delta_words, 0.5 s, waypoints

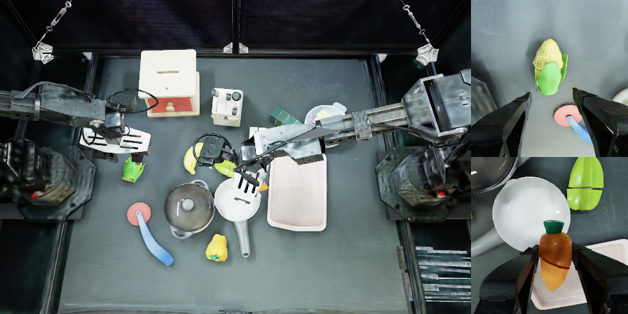R 35 796 282, -12 99 5, 30 -1 95, 33. L -262 814 342, 0 100 1, 99 0 -11, 47. Camera 900, 1 92 40, 100 -1 0

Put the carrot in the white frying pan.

R left 35 up 2 near 24 ccw 17 tipleft 2 close 11 L right 0 close 1
